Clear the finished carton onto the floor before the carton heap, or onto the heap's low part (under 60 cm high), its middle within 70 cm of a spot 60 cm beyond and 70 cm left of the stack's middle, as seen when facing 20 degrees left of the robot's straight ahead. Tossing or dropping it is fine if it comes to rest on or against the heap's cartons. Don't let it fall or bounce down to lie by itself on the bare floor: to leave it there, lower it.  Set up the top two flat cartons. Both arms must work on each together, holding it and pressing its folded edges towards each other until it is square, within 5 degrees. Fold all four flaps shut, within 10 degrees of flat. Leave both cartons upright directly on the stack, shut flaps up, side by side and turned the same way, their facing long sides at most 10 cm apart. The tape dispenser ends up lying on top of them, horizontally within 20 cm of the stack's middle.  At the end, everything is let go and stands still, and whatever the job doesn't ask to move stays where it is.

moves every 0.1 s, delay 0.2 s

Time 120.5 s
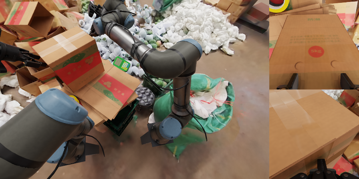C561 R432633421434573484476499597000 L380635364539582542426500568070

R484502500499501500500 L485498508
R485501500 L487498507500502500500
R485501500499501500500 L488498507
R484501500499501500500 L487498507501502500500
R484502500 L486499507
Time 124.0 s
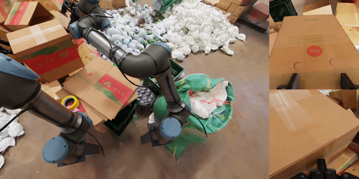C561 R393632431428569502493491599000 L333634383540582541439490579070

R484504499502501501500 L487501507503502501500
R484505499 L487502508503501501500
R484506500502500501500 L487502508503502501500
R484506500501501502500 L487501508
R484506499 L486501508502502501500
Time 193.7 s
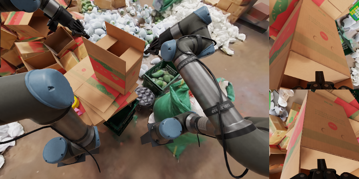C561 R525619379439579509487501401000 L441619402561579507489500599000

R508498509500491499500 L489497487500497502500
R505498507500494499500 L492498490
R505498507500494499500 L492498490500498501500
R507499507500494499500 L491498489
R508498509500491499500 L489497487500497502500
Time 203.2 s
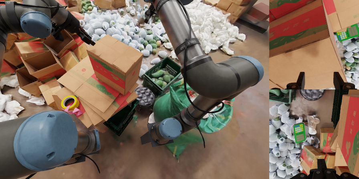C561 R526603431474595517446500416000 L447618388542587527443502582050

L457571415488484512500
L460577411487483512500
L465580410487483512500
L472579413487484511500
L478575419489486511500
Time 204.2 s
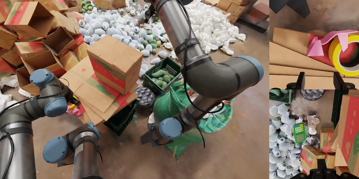C561 R526603431475595517446500416000 L419682317502600502412501548050

L500502497
hold
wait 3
L500506501
L500512502
L500517503
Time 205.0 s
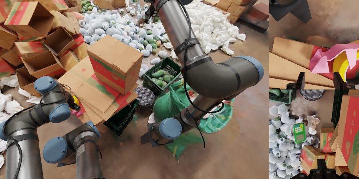C561 R526603431475595517446500416000 L419687312500600500411500545050

L500516503500499500500
L499516503
L499515503
L500514501
L500512500
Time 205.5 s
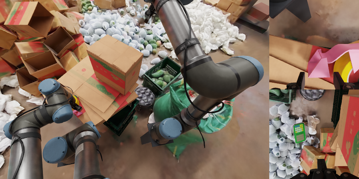C561 R526603431475595517446500416000 L419693313500600500410500544050

L500512500
L500512500
L500513500
L500513500
L500513500
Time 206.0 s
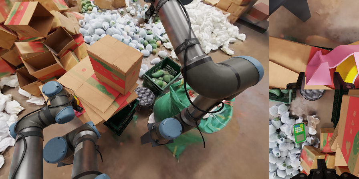C561 R526603431475595517446500416000 L418699314500600500410500544050

L500513500
L500509499
L500504500
L500500500500499500460
L500500500500499500460
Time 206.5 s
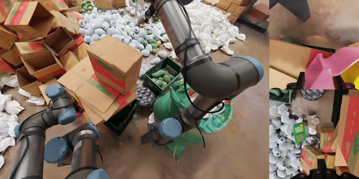C561 R526603431475595517446500416000 L418704314500600500410500544050

L500500500500500500460
L500500500500500500460
L500500500500500500460
L500500500500500500461
hold
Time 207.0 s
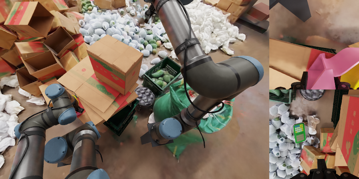C561 R526603431475595517446500416000 L418704314500600500410500544040

hold
hold
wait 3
L500494500
L500488500
L500483500
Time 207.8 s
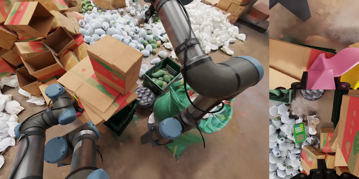C561 R526603431475595517446500416000 L418704314500600500410500544040

L500483500
L500483501
L500483501
L500483501
L500486500
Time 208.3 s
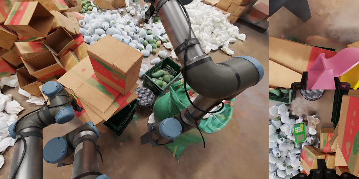C561 R526603431475595517446500416000 L419697313500600500410500544040

L500492500
L500498500
hold
hold
hold
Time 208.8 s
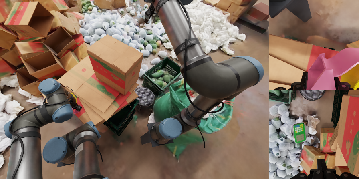C561 R526603431475595517446500416000 L419693314500600500410500544040

hold
L500496502500501500490
L503485507500505500490
L508468514500511500490
L514452520500517500490
L520439524500522500490
L526429525501525500490
L533422524501528500490
L539419520501529500490
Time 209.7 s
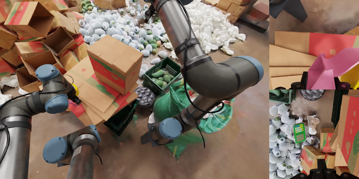C561 R526603431475595517446500416000 L424674321500600500423500564040

L544419516500530499490
L546422510500529499490
L546427504500528499490
L542436498501525500490
L536446495501521500490
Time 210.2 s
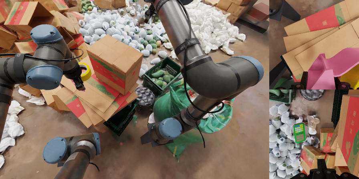C561 R526603431475595517446500416000 L443637329501600501459500591040

L527460495500515500490
L517475496500509500490
L507490498500504500490
L502497499
hold
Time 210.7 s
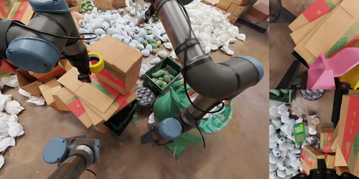C561 R526603431475595517446500416000 L456617328502600501485499599040

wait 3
L503496508500504500490
L511488531500515500490
L523481561500528501490
L536482584499537501490
L544490589499540502490
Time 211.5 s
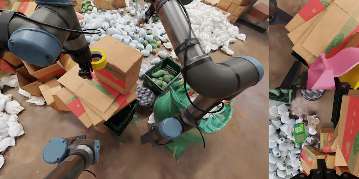C561 R526603431475595517446500416000 L458614334502600501497499600040

L544499579499536501490
L533504553500525501490
L516503525500511500490
L504502506
hold
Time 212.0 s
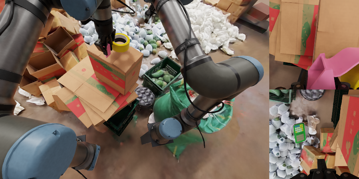C561 R526603431475595517446500416000 L475611367500600500546500589040

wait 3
L500506500
L500511500
L500516499
L500513499
L500511499
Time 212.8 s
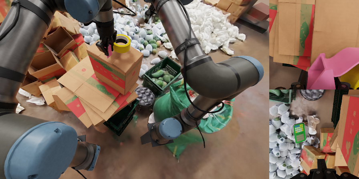C561 R526603431475595517446500416000 L475613368500600500547500588040

L500509500
L500509500
L500508500
L500505500
hold
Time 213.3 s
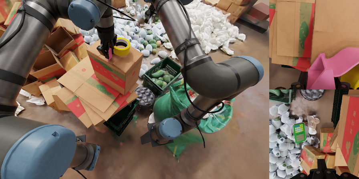C561 R526603431475595517446500416000 L475619368500600500547500588040

L500500500500500500514
L500499500500500500513
L500499500500500500513
L500499500500500500506
L500500499
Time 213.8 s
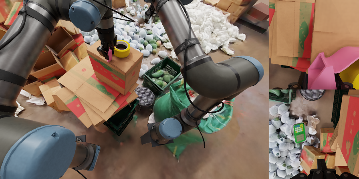C561 R526603431475595517446500416000 L475620368500600500547500588049

hold
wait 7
L500494500
L500488500
L501483501
L501484501
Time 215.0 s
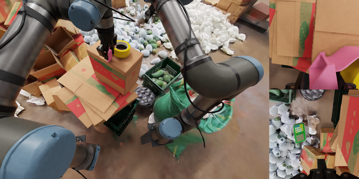C561 R526603431475595517446500416000 L475620368500600500547500588052

L500484501
L500486501
L500486501
L500485501
L500484501
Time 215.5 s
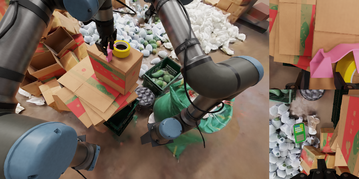C561 R526603431475595517446500416000 L475612368500600500547500588052

L500484501
L500484501
L500485501
L500492501
L500497501
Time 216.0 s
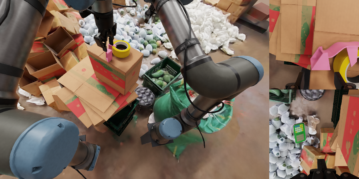C561 R526603431475595517446500416000 L475604368500600500547500588052

hold
hold
L499501502499501500500
L494502505497503499500
L488504510495505498500
L481505515492508497500
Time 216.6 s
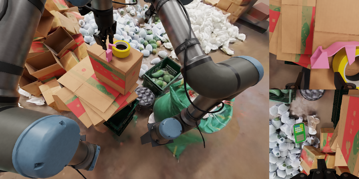C561 R526603431475595517446500416000 L475603368500600499548500588052

L475507519490510495500
L469508521489512493500
L464509523488513491500
L460509523488513488500
L456509523488513485500
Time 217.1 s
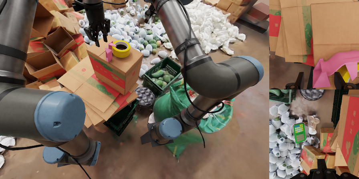C561 R526603431475595517446500416000 L465606375507599485560508579052

L454509522490513483500
L452508521491512481500
L452508519493511480500
L452507516495509479500
L455507513497508480500
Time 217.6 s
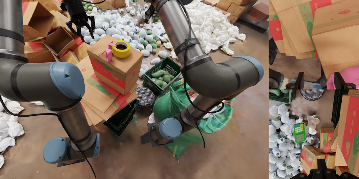C561 R526603431475595517446500416000 L446609384523591467576504565052

L458506511498506481500
L463505509500505483500
L469504507501503485500
L477503505501502489500
L486502504500501493500
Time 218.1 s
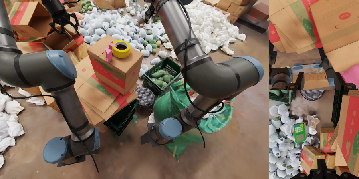C561 R526603431475595517446500416000 L425612390547578458581480555052

L494501502
L498501501
hold
hold
hold
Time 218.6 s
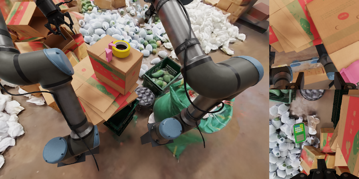C561 R526603431475595517446500416000 L420612391553574458580473554052

L499502501
L498507505501501497500
L496515510502501493500
L493523515502501488500
L490530519503501485500
L488537523505501482500
L486543526507500480500
L483548527508499478500
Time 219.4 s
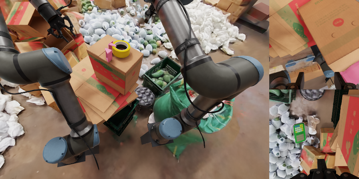C561 R526603431475595517446500416000 L417621397563566460575459552052

L480552528510497477500
L477556528512496476500
L475558527514493476500
L473560526515492477500
L471562524516490479500
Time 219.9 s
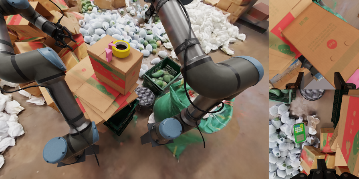C561 R526603431475595517446500416000 L410642408583547470556431546052

L470563522517488481500
L470563518518486483500
L470562515518485485500
L471560512517485488500
L472557510515485490500
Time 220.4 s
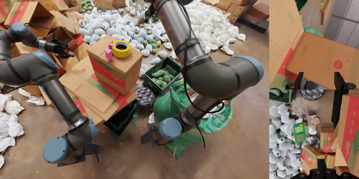C561 R526603431475595517446500416000 L397670419597522494522407530052

L475552507514486492500
L477547504513487494500
L481541502511488496500
L484534501508490498500
L489525501506492498500
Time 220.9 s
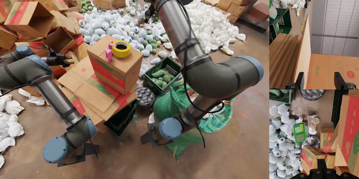C561 R526603431475595517446500416000 L384695423598505520503400509052

L493515500503495499500
L497507500
L499502499
hold
hold
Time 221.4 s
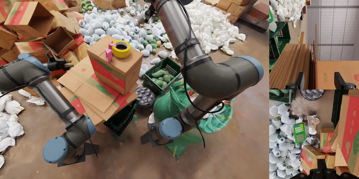C561 R526603431475595517446500416000 L379705424595500532500400500052

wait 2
R490502500499500500500
R460509501496500498500
R420517499493500496500
R383525492492501493500
R363531479492501491500
R357535465493501489500
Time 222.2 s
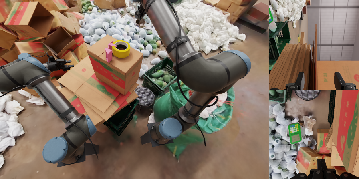C561 R513606431477596513446498416000 L379705423595500532500400500052

R368535456495501489500
R392529455498501491500
R430520467500501494500
R469509484
R493503496
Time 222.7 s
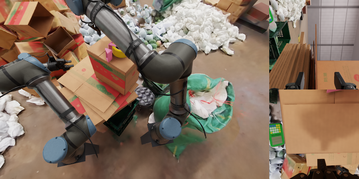C561 R450621414493600504444499417000 L379705423595500532500400500052

hold
hold
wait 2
R500502500500500500516 L503500500
R500504500500499500516 L506500499
R500506500500499500531 L508500499500500500495
